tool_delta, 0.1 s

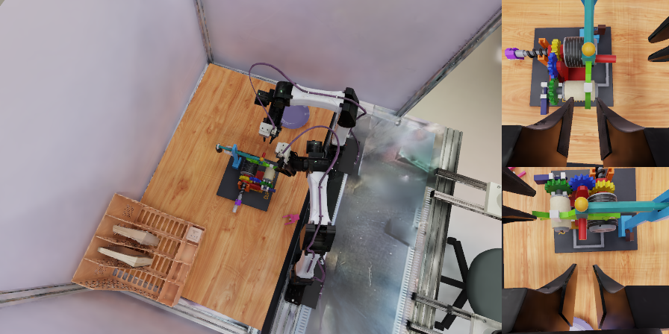R 73 1152 481, -25 67 -70, -94 -1 33, 22. L 111 1160 371, -81 54 25, 32 3 95, 27. Camera 1349, 0 95 30, 100 0 0

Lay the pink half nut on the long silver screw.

R500500500500500500499 L505502496499502500500
